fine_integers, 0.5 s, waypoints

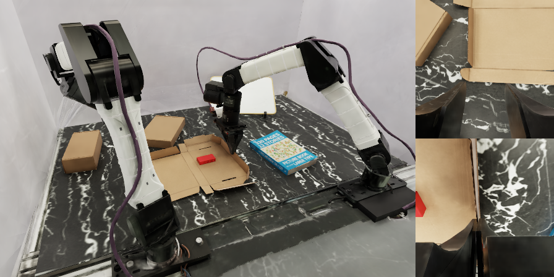R 306 -7 30, 2 5 -100, 3 -100 -5, 1. L 335 310 161, 10 -76 -64, -99 -8 -7, 42. Camera -352 336 506, 80 -31 -51, -36 -93 0
30604,-712,3028,-30875,-446,-325,149,33450,30972,16088,17737,-16920,8902,4235

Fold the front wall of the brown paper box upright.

29174,-2403,2927,-31854,-1452,250,0,32975,30504,16345,17591,-16373,8882,4223
